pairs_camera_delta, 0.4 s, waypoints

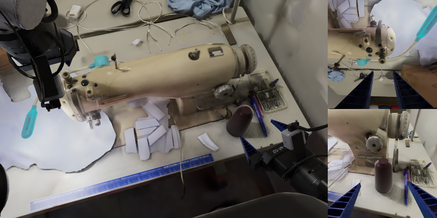R 252 57 774, -44 -58 69, 88 -42 21, 100. L -230 -93 629, -3 24 97, -96 27 -10, 41. Camera 824, 0 -45 -89

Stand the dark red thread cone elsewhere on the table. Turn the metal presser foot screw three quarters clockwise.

R: position x=-24 y=-31 z=+45 rotation rx=+0.5 ry=-0.2 rz=+0.0 grip=-20 | L: position x=+2 y=+14 z=+45 rotation rx=-0.3 ry=-0.2 rz=-0.3 grip=-5
